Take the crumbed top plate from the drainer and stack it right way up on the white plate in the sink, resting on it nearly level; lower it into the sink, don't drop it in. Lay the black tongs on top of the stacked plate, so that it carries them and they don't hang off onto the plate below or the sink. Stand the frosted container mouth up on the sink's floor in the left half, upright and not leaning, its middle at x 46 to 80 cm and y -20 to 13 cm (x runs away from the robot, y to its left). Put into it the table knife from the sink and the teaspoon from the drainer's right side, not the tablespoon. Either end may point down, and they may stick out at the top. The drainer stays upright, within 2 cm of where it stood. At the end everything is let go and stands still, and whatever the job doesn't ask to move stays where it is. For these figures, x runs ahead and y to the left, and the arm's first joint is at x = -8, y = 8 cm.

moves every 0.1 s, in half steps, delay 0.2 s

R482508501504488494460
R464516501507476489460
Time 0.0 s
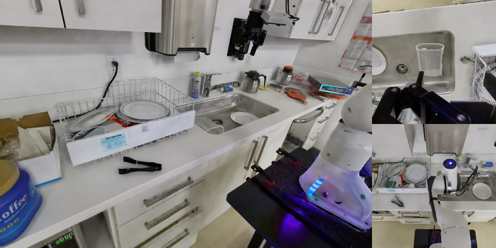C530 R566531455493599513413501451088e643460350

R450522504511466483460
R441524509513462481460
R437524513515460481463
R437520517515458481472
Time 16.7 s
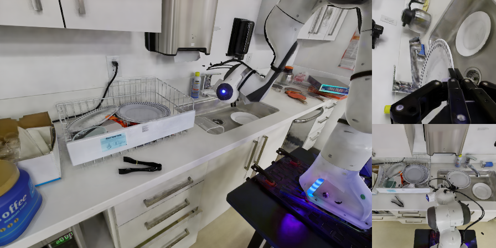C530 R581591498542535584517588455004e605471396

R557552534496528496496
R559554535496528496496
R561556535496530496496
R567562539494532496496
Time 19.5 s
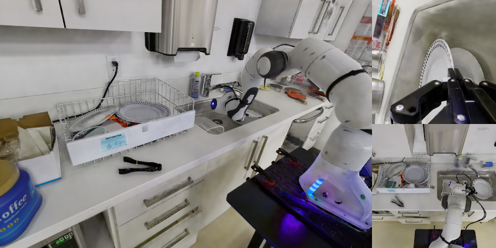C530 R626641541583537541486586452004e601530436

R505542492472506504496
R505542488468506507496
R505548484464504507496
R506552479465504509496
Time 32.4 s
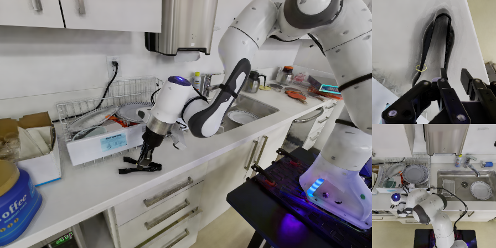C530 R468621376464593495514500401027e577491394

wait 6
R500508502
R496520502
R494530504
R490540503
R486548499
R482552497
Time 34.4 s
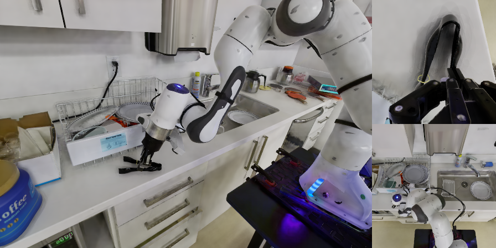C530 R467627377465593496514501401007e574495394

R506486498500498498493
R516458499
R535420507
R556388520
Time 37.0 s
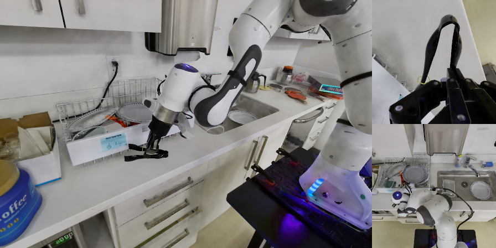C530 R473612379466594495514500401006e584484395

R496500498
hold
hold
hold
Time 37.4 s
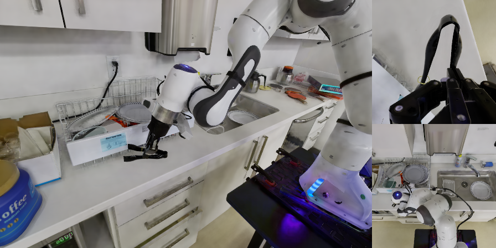C530 R472613379466594495514500401006e584484395

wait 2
R524500520500506500493
R547498540500514498493
R571498557500520498493
R570494553500520498493
R581488554500522500493
R589484553500522500493
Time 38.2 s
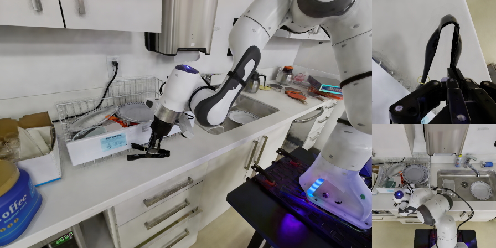C530 R476614383467594496510499401006e585484396

R597482558500526500493
R584482547500522500493
R586480549500522500493
R590480549498524500493
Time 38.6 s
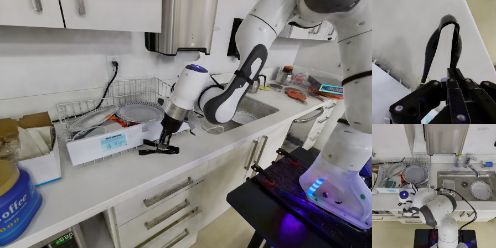C530 R484615392468595499502499400006e590480396

R597482554498526498493
R584484545500522500493
R586484545500522500493
R588484545500524500493
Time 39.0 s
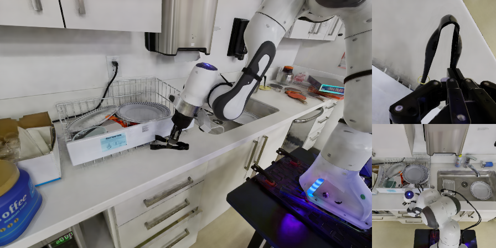C530 R494614400470595501492498400006e595477396

R594484551498526500493
R582482544500522500493
R584482545500522500493
R586482545500522500493
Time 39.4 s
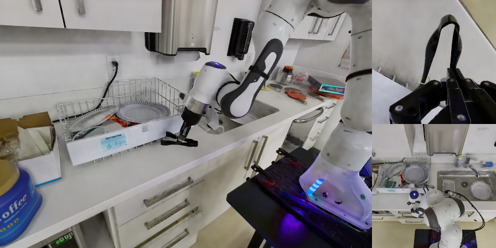C530 R504614407471596503483498402006e600474395

R592484549500524500493
R579484538500518500493
R581486540502518500493
R584486541502520500493
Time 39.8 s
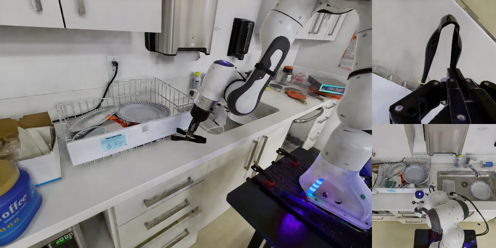C530 R513614415473596505472497404006e605471395

R590486549502522500493
R577486540502518500493
R580484542502518500493
R584486543502518500493
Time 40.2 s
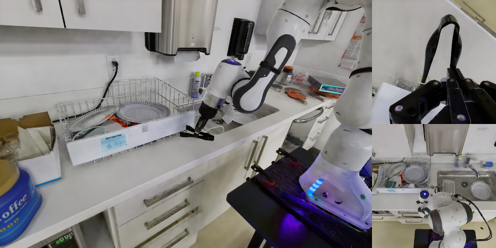C530 R523614423475597507463497407006e609469394

R590486549502520500493
R579488540502518500493
R580488542502518500493
R582488542502520500493
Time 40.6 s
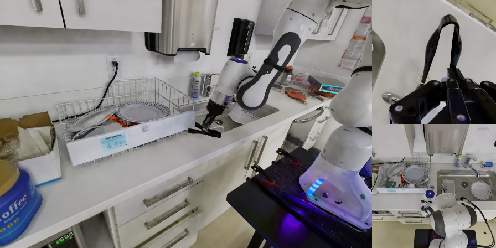C530 R532613430477597508455497411006e614467394

R588488549502522498493
R577490540504518498493
R580490542504518498493
R584490541504518496493
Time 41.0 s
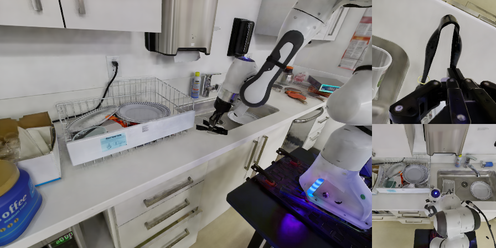C530 R542613438478597509446496416006e618466394

R590490549504520496493
R579492538504518496493
R581494540504518494493
R582494544502520494493
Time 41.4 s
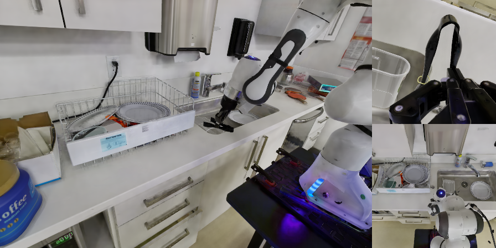C530 R551613446480597511439496421006e621465394

R591494553502522494493
R580494542502518494493
R580496546502518494493
R578498550502520494493
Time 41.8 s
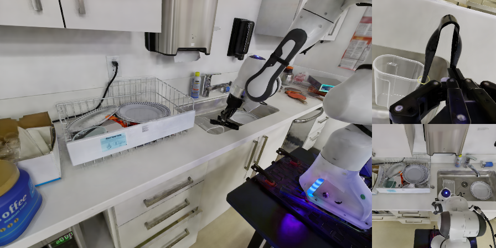C530 R560613453482597513432497427006e624465394

R583498562502522494493
R566496551502518494493
R563500555502518494493
R561502559502518494493
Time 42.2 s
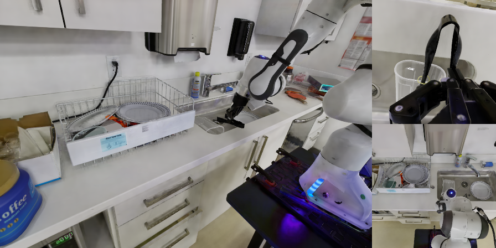C530 R570613461484598515425498433006e626465395

R566508567502522496493
R550508552500518496493
R546514554500520498493
R545516561500520498493
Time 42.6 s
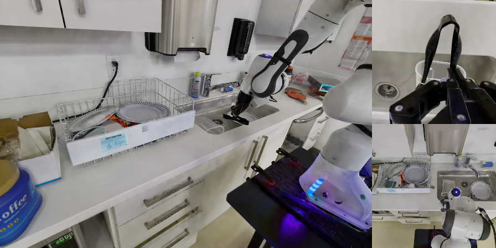C530 R579612470487598518420500440006e628466396

R552518570500524498493
R541516557500518498493
R539518561500520498493
R539520565500520498493
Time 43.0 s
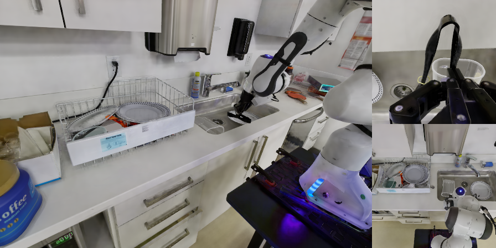C530 R585614479489597519415501447006e629468401

R544522577502524498493
R537518561500518498493
R535522565502520498493
R536524569502520500493
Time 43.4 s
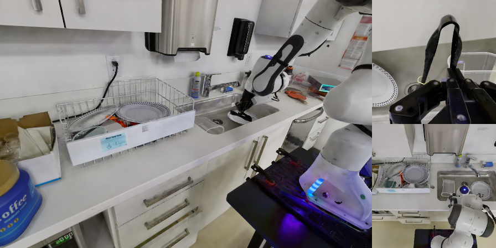C530 R591615489491597521411501455006e630471406

R539524581502522500493
R531522568502518500493
R534524572502520498493
R534526576502522498493
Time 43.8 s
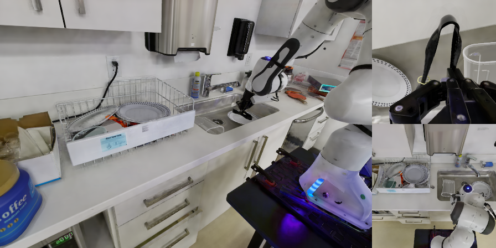C530 R596618499492597523407501463006e630474411

R537528585504524500493
R530524570504520500493
R532526574504520500493
R532526578504522500493
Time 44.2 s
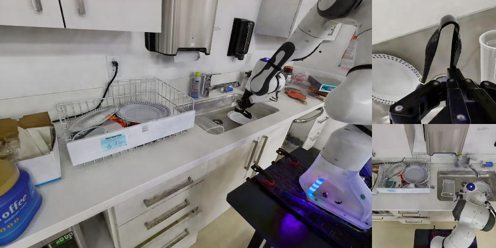C530 R601620509494596526404502471006e630479417

R535526587504524500493
R530524572502520500493
R532526576502520500493
R534528580502522500493
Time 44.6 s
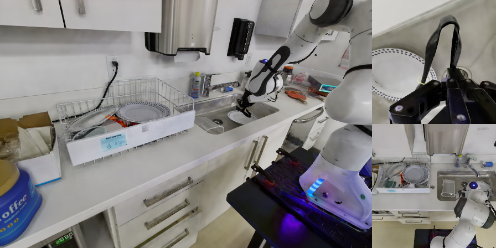C530 R605623520496596529402502479006e630484422

R537528589504526502493
R532524574502522500493
R532526576502522500493
R532528580502524500493
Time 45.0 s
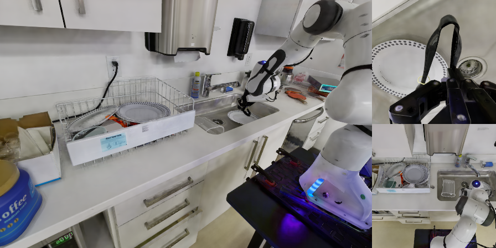C530 R610625531498595531401502488006e630490427

R537528589504526502493
R532524576504522502493
R534530578504520500493
R537536581502520500493
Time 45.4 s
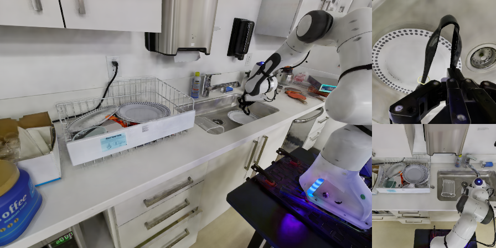C530 R614628542500594533400502497006e630497432

R539540589504522500493
R532532572502518500493
R532544570502516500493
R532552570502516500493
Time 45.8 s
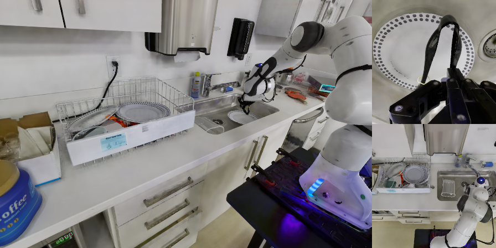C530 R618631552503594534400501504006e630506437

R534554570502514500493
R536566571502512500493
R535572567502510500493
R535572561502508502493
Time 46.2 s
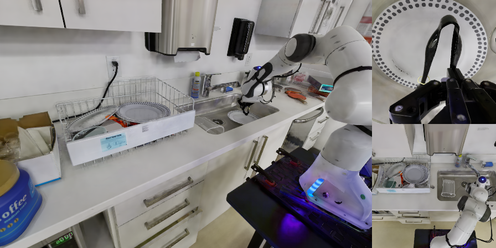C530 R621637560504594535400501509006e630516440

R530556550502506502493
R525548540
R521540534
R518536529
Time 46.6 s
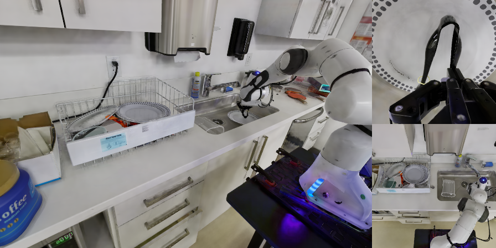C530 R624646566505593535401501512006e631529443

R516534525
R516524519
R515522515
R515520511
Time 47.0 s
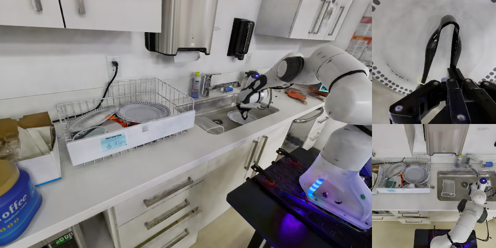C530 R625651569505593536401501512006e631537444

R515522507
R514522505
R512524505
R512518505
